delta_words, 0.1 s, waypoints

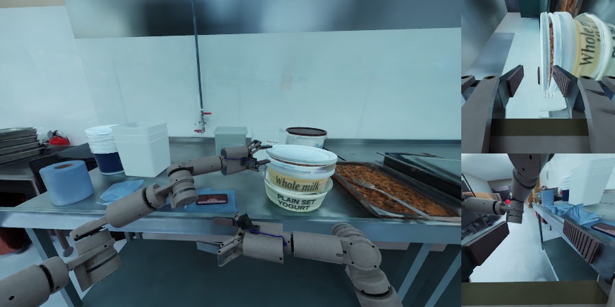R -66 321 315, -95 13 29, 30 10 95, 81. L 137 196 554, 85 5 52, -4 100 -2, 50. Base. Head 0 19. Camera 452, 0 33 94, 100 1 0

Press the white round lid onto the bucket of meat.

R right 0 tipaway 0 L left 9 up 20 near 4 tipaway 0 open 1 B500500500
